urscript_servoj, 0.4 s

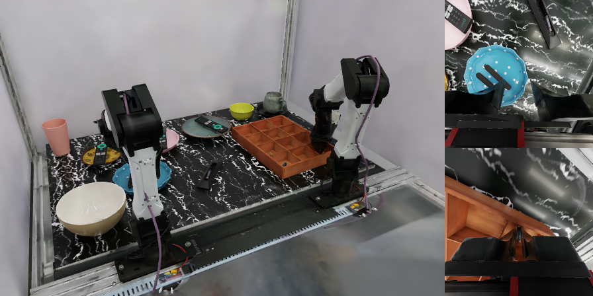R joints -20 81 38 -28 15 35, 228 -414 22, 21 -35 -91, -85 -53 0, 9. L joints 2 87 53 -38 42 63, 298 226 82, 25 -66 -70, -93 -37 2, 62. Camera -633 421 705, 78 -37 -51, -44 -90 0
servoj([-0.3554, 1.4164, 0.6664, -0.4916, 0.2546, 0.6143]) # right
rq_move(228) # right
servoj([0.0363, 1.5196, 0.9195, -0.6638, 0.7363, 1.1043]) # left
rq_move(68) # left

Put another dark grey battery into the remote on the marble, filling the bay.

servoj([-0.3424, 1.3202, 0.8764, -0.8013, 0.2531, 0.6255]) # right
rq_move(255) # right
rq_move(67) # left
